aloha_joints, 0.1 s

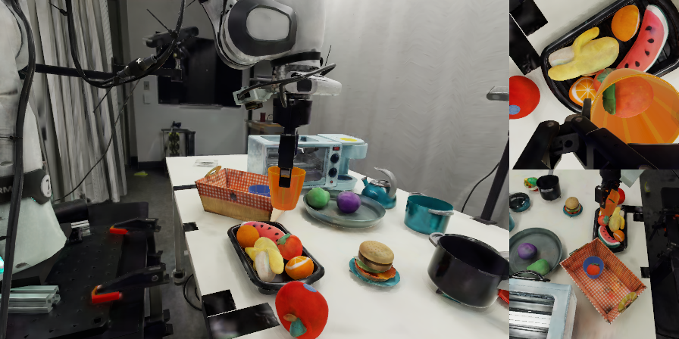R joints 6 3 -10 -142 1 145 27, 470 -37 188, -1 0 -100, 53 85 0, 78. Camera 216 -486 349, 36 89 -27, 93 -36 5
[0.102, 0.052, -0.180, -2.482, 0.019, 2.539, 0.467, 0.88]

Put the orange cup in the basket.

[0.140, 0.037, -0.143, -2.499, 0.011, 2.545, 0.548, 0.42]
